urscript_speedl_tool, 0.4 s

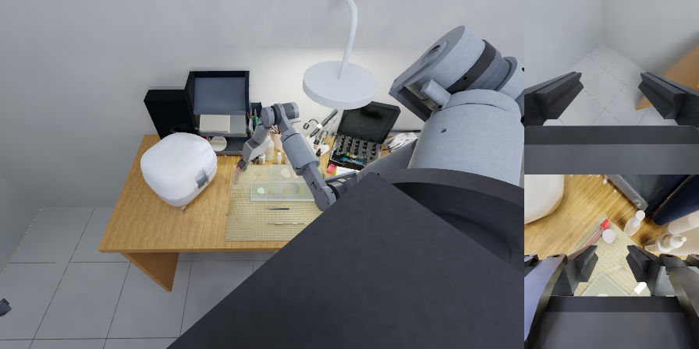R -59 805 687, -22 94 26, 76 -1 65, 43. L -777 790 125, -47 68 56, 75 -2 66, 74. Base. Head -40 52. Camera 873, 0 79 62, 100 0 0

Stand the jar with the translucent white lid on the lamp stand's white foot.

speedl(in_tool([0.035, -0.011, 0.016, 0.01, -0.01, 0.00]), a=5) # right
rq_move(103) # right
speedl(in_tool([0.000, 0.000, 0.000, 0.00, 0.00, 0.00]), a=5) # left
rq_move(0) # left
set_base([0.000, 0.000, 0.002])
set_head([0.00, 0.00])
